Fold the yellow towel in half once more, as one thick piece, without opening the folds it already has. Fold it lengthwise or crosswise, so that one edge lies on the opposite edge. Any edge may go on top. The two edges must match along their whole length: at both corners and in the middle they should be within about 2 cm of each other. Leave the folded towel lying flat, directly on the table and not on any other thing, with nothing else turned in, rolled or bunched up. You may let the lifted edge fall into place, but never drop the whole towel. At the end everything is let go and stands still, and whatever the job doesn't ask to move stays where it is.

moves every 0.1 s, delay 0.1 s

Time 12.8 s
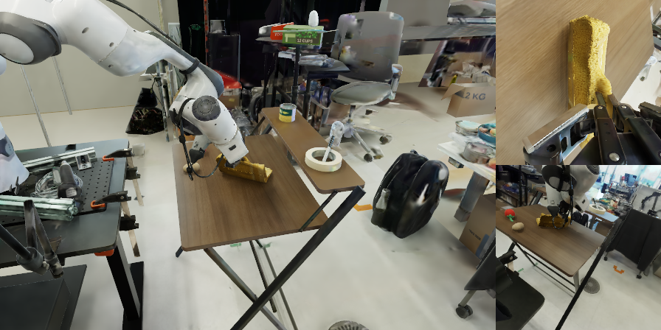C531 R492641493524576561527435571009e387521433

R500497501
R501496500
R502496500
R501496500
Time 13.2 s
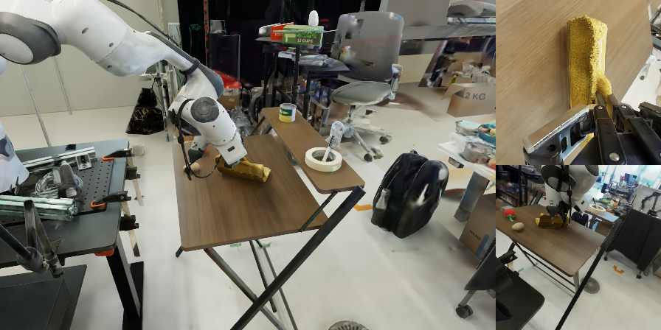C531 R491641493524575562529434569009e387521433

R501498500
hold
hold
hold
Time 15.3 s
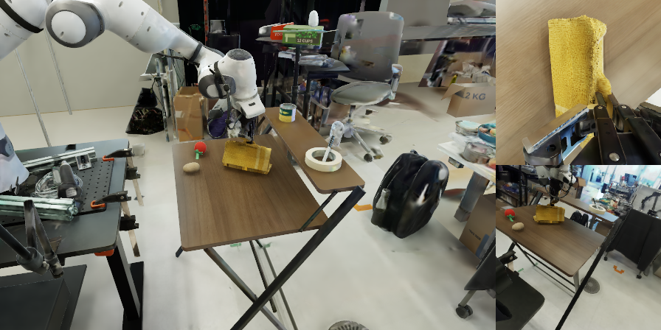C531 R500640519510596526536472589009e389528473

R510516510492500503491
R508515509493500502491
R507515508493500502491
R506514507493500502491
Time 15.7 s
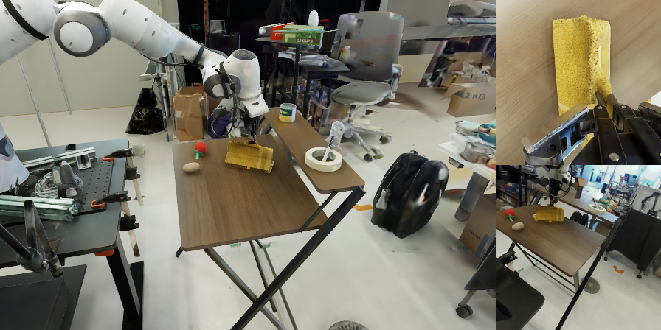C531 R502642523509597524536475590009e390534475

R506514506493500502491
R505513505493500502491
R504512503494500501491
R502510500494501501491
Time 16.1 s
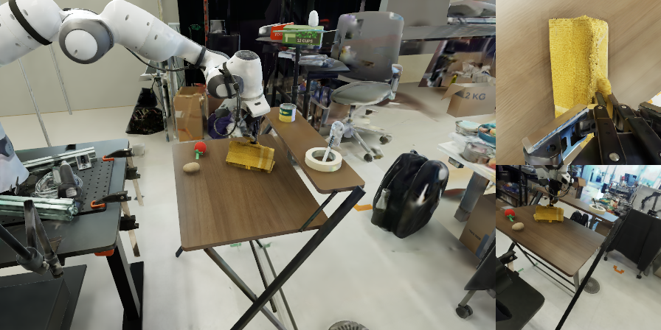C531 R503644525508597523536476590009e391538477

R501509498494501501491
R500508498494500501491
R500508498494500501491
R501506500495500501491
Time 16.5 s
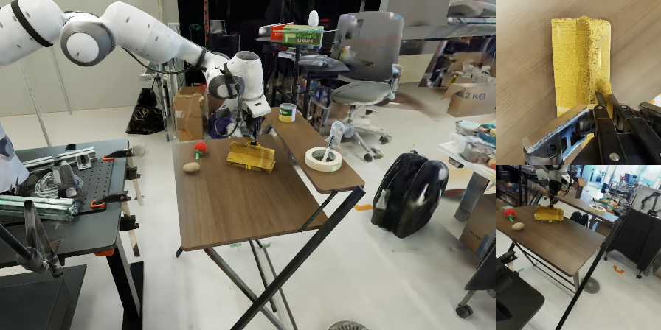C531 R503645525507598521536478591009e391540477

R502503501
R503499501
R503499500
R502499498
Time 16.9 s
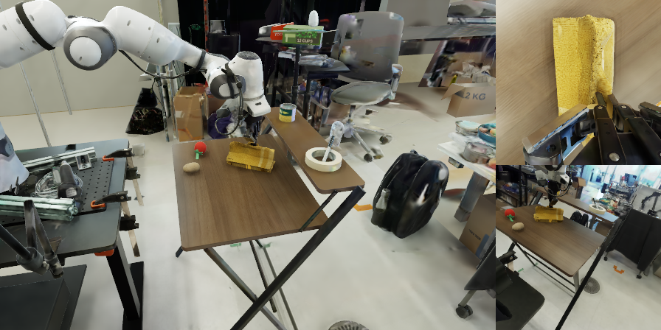C531 R503646525507598517536482591009e391543479

R501500498
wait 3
R501499504505500499491
R502499508508500498491
R503499512510500497491
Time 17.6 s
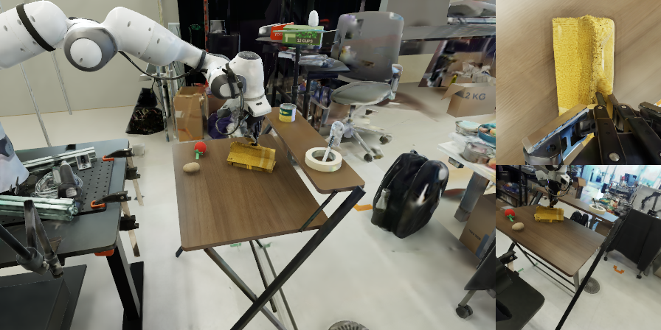C531 R504646525507598517537481591009e391544479

R503500511509500497491
R503500513510499496491
R502500514510499496491
R502500515511499496491
